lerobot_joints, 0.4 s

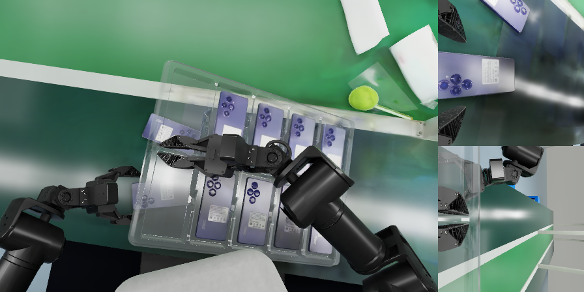R joints -14 -31 37 -129 -20 38 40, 326 118 249, 10 94 -33, 99 -10 0, 11. L joints 35 41 3 -123 -11 14 -63, 231 191 37, 9 -64 -76, -99 -14 0, 92. Camera 216 -13 1011, 16 1 -99, 6 -100 0
{"right_j1.pos": -13.5, "right_j2.pos": -30.6, "right_j3.pos": 37.0, "right_j4.pos": -129.0, "right_j5.pos": -19.7, "right_j6.pos": 37.7, "right_j7.pos": 39.6, "right_grip.pos": 12, "left_j1.pos": 34.6, "left_j2.pos": 40.7, "left_j3.pos": 2.8, "left_j4.pos": -122.6, "left_j5.pos": -11.4, "left_j6.pos": 14.0, "left_j7.pos": -62.8, "left_grip.pos": 100}

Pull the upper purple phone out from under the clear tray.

{"right_j1.pos": -13.5, "right_j2.pos": -30.6, "right_j3.pos": 37.0, "right_j4.pos": -129.0, "right_j5.pos": -19.7, "right_j6.pos": 37.7, "right_j7.pos": 39.6, "right_grip.pos": 0, "left_j1.pos": 32.9, "left_j2.pos": 39.8, "left_j3.pos": -0.4, "left_j4.pos": -122.9, "left_j5.pos": -13.1, "left_j6.pos": 15.8, "left_j7.pos": -61.9, "left_grip.pos": 100}
